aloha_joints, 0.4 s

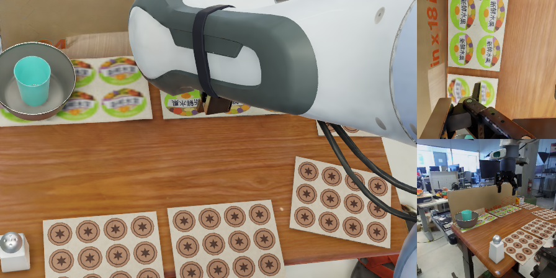R joints -18 22 22 -118 -15 140 -87, 596 39 138, 3 -2 -100, -98 -18 -3, 85. Camera 159 196 861, 43 -20 -88, -8 -98 19
[-0.311, 0.387, 0.389, -2.067, -0.261, 2.446, -1.514, 0.97]

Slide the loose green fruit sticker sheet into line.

[-0.330, 0.617, 0.348, -1.844, -0.293, 2.408, -1.633, 0.97]
